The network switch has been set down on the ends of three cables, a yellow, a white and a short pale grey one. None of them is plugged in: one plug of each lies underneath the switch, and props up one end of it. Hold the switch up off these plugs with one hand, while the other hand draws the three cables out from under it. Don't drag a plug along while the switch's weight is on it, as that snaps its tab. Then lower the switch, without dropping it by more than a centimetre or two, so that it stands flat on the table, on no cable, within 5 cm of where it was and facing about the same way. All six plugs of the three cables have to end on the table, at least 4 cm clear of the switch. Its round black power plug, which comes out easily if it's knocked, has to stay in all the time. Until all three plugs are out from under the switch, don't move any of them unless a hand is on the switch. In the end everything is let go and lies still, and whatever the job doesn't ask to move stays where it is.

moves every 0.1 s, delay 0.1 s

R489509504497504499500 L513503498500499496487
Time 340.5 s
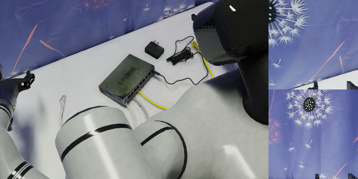C560 R553686426448529581584500554066e616643314 L424683368484558580598502518066e480646271

R478518508494508499500 L525506495499499491487
R468519509493509500500 L533509494499500489492e509500487
R478512506495506500500 L521506496499500494500e502498483
R475509500496503499500 L516506495499499494500
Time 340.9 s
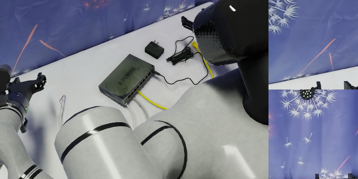C560 R545693429457536583589503545066e609646318 L434686367491560580598490519054e483646269

R472514498495504496500 L519506495499498492500
R465513498495503495500 L527507496499499490500
R477507500497502497500 L519505497500499493500e498496484
R477505495497501497500 L517505497500499493500e494495481
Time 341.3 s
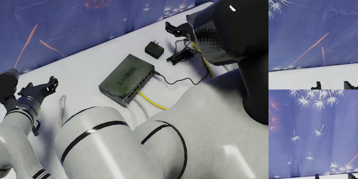C560 R534698428463544582592502540066e604647326 L442688365496561579596479521054e486646266

R472509490495500495500e489499530 L515506494499499493500
R464507488495498495500 L521507496499499491500
R479504495498499496500 L517504498499499493500
R479502490497498496495e488496522 L516504499499499492500e492495487
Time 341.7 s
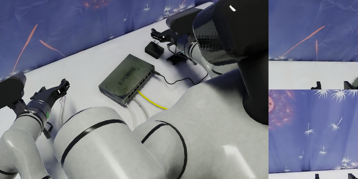C560 R524702424466551579592499540066e599647337 L449690364502562578592469523054e486645261

R475504483495497494495e484494527 L519505499499499491500e489493484
R469502481495496494500 L516508495499499491500
R482501490497498496500 L509505497500499494500
R482500485496496496493e487493518 L511505498499499493500
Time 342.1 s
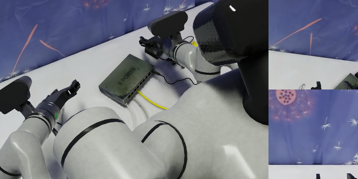C560 R514703418467558574590495543062e592645345 L456692363508562578588458524054e484643258

R480502477494495493493e483491521 L518506499499499490500e490495491
R476498478495494493495 L519507500499499489500e487494489
R479497474494493493492 L512507497499499490500
R482497469492492493492 L515507499499499488500
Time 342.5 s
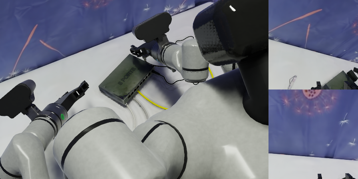C560 R507704409468567567586490550053e586642352 L463694363516561578580446526054e482642255

R486496475493494495500 L514506501499499490500
R491496474492493494492e489488518 L514505502499499489500e490497499
R494496467490491492493e488486520 L516506502499499486500e488497500
R496495479494493494500 L508505500499499491500
